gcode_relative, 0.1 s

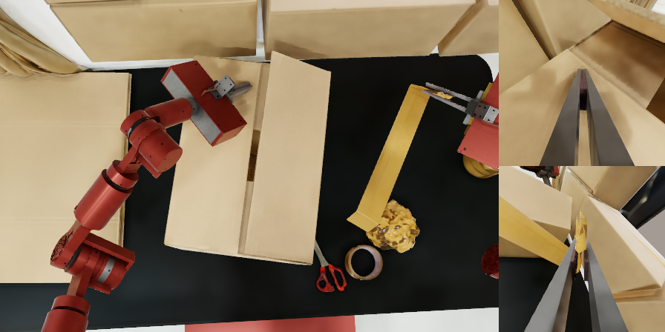R 593 -297 358, 58 72 -38, 79 -38 49, 6. L 646 54 263, 44 -60 -67, -81 -58 -1, 0. Camera 285 60 1221, 20 -1 -98, -4 -100 0

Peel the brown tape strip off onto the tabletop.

T1 G91 G1 X21.9 Y-10.0 Z-26.7 A-0.4 B-1.0 C-2.0 S0.0
